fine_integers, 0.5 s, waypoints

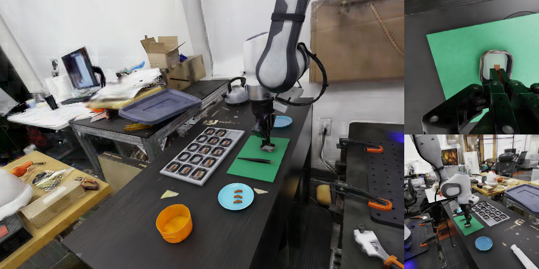R 430 -90 35, 0 0 -100, 17 98 0, 6. Camera 225 530 450, 54 -70 -47, -84 -50 -22
43047,-8977,3503,-2750,-31246,-38,556

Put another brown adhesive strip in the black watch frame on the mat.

42786,-8787,3451,-3135,-31198,-1,0
